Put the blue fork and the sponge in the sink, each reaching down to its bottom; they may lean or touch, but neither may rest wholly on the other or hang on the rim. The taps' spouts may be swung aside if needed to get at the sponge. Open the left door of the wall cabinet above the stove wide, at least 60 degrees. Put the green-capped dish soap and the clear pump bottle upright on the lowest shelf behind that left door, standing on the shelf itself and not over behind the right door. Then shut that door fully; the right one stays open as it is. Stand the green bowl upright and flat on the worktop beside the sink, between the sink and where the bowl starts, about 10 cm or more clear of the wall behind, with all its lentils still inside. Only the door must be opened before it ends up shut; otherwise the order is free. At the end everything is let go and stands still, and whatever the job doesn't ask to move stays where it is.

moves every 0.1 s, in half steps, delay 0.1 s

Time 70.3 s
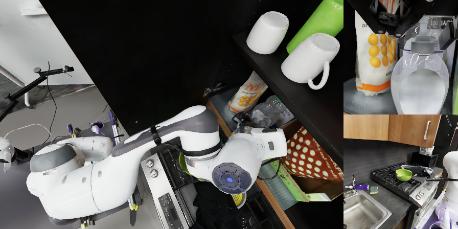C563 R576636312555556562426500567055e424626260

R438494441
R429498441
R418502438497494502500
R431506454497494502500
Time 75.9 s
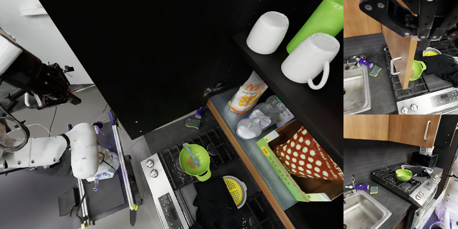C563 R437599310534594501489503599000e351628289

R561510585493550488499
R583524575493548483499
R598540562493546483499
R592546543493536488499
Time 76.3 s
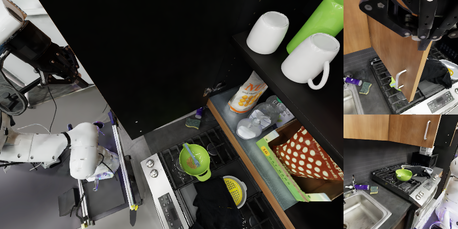C563 R442597322543590491512505599000e350628298

R593556528493534488499
R596560520492532486499
R601564517493532483499
R579558507491526489499
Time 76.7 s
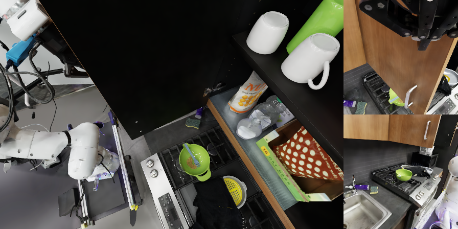C563 R454600328550585484526503596000e349628304

R580562504491526489499
R582560503491526489499
R584562504492528486499
R581562501491526489499
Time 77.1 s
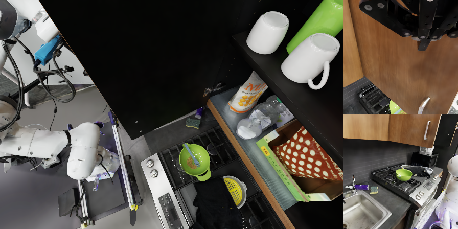C563 R463603331555581479534501594000e348630307

R573558496491524491499
R562554493492522493499
R554548491493518495499
R546546488494516497499
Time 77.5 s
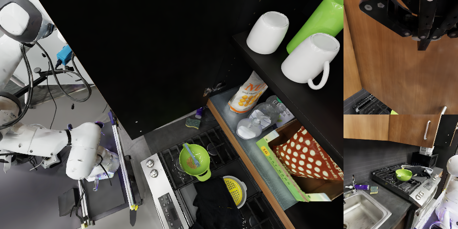C563 R472607334559576473543499590000e348630312

R541542487493514499499
R540542485493514499499
R540542485494514501499
R540542485494514501499
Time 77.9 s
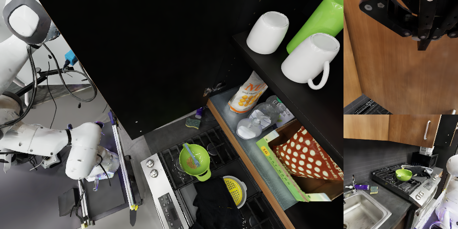C563 R475609335561574471546497589000e348631313

R538542486494514501499e506504540
R532538484492512502499e506504536
R529538482493510504499
R524536482494510506499
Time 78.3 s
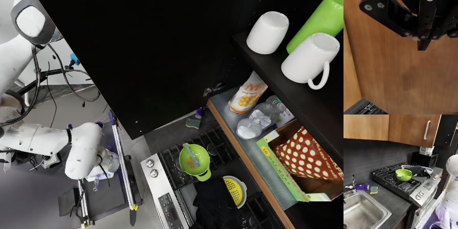C563 R477609336562572469548497588000e348631315

R522536481496508505499
R522536481496508505499
R522536481496508505499
R519532485496506505499
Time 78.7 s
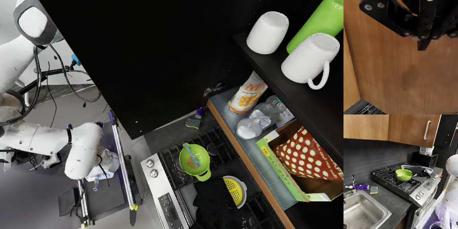C563 R478610336562572468549497587000e348631316

R513522490497504504499
R507510496
hold
R497496502
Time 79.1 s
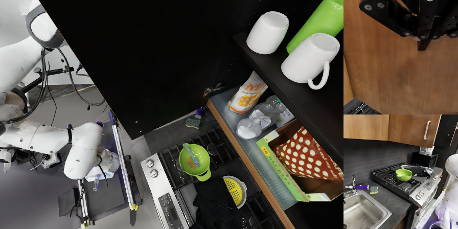C563 R481614333559573464552500585000e349631318

R497496504
R497496504
R497498504
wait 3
R503498498501502502499
R506498494501504502499
R509498488501502502499
R513498482501500502499
R514498476501498502499
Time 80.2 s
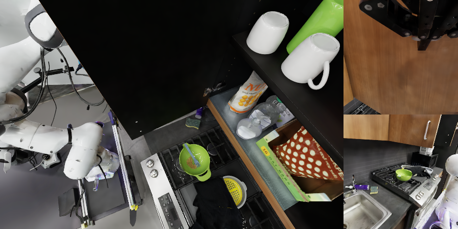C563 R480614333559572464552499585000e348631318

R517500472
R520502471498494501499
R521504468498492501499
R525506463498492501499
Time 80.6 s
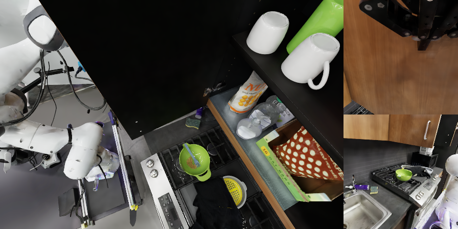C563 R482613330559573466551499586000e349631318

R528506455497490499499
R537506443497488499499
R543508433496486500499
R553508423496486500499
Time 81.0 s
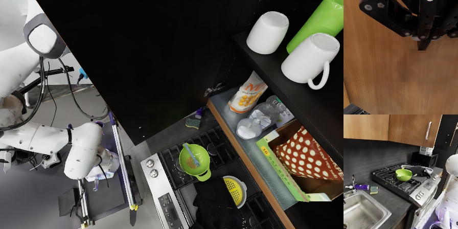C563 R485613325561573469547498588000e349630315

R564508417495484498499
R556508428493488499499
R562508431493486499499
R568508433493484499499
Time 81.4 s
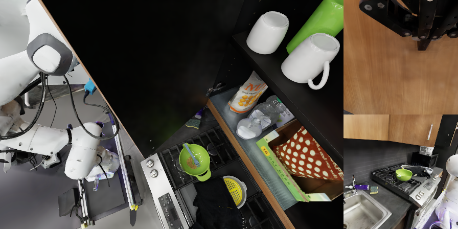C563 R493613315564572474540497592000e350629312

R558506447495486498499
R567506447496486500499
R573506446496484500499
R566506454494486501499
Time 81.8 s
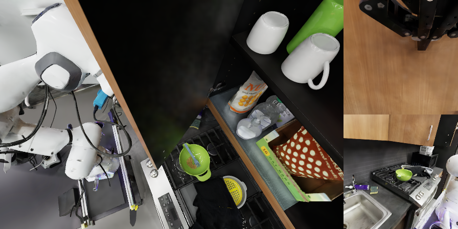C563 R501613307567571478534497594000e353626308

R575506454493486499499
R583504456493486499499
R574500464495488498499
R582500466496486500499
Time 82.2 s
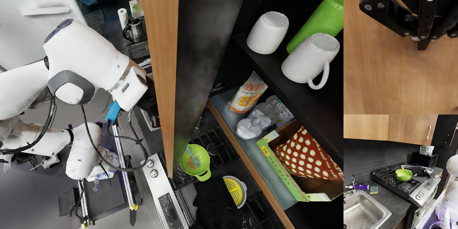C563 R510614300569571482527498596000e358622305

R590498468496484500499
R579496474496486500499
R589494478496484500499
R595494482497482499499
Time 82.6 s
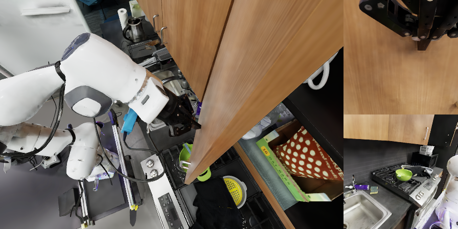C563 R521615296570570486521499598000e365619302

R582494487497484499499
R589494492500484500499
R597494497500482500499
R583494502500484500499
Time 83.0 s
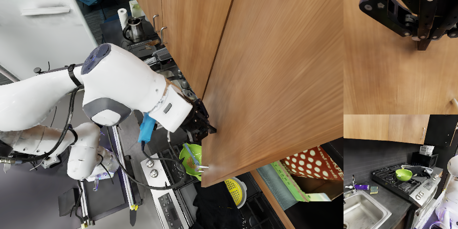C563 R531615293571569490514500599000e374615300

R592494506499484498499
R599494509499482498499
R585492510500484500499
R586492514502484499499
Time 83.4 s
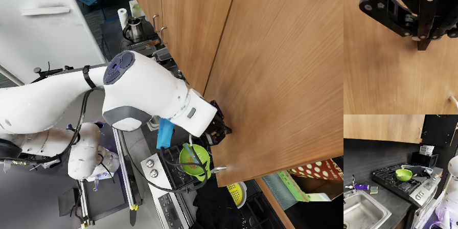C563 R542615293572569495507500600000e383613298

R579492515502486499499
R563492515499488498499
R559492515499490498499
R552494515499490498499
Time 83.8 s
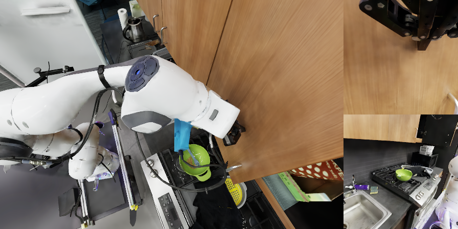C563 R552615294573569499502500600000e392611298

R544494514502490499499
R539494513502492499499
R536494512502492499499
R534494511500492500499
